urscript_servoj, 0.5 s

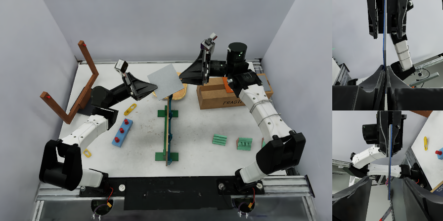R joints 14 89 87 -12 -67 59, 314 -52 391, 15 98 -9, 32 -14 -94, 42. L joints -16 81 48 58 50 -95, 297 59 363, 34 -90 26, -33 15 93, 3. Camera -161 5 959, 51 1 -86, -1 -100 -2
servoj([0.2417, 1.5493, 1.5213, -0.2033, -1.1609, 1.0274]) # right
rq_move(135) # right
servoj([-0.2859, 1.4094, 0.8342, 1.0079, 0.8683, -1.6612]) # left
rq_move(248) # left

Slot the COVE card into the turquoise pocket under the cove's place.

servoj([0.2990, 1.5830, 1.5357, -0.1545, -1.0821, 1.0481]) # right
rq_move(134) # right
servoj([-0.2859, 1.4094, 0.8341, 1.0078, 0.8695, -1.6612]) # left
rq_move(255) # left
